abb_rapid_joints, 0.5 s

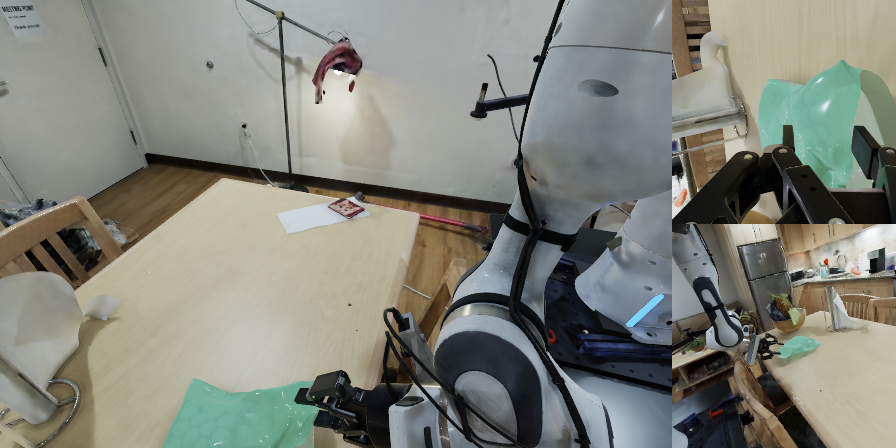R joints 42 40 5 -128 -121 125 75, 483 321 96, 86 -8 -51, -51 7 -86, 47. Camera 384 535 596, 23 -78 -59, -96 -28 0
MoveAbsJ [42.3,39.5,4.8,-127.6,-120.8,125.4,74.9], vmax, fine, tool0;
g_MoveTo 47.4;

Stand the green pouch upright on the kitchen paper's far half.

MoveAbsJ [41.0,42.5,4.3,-123.7,-121.3,127.9,73.0], vmax, fine, tool0;
g_MoveTo 46.7;
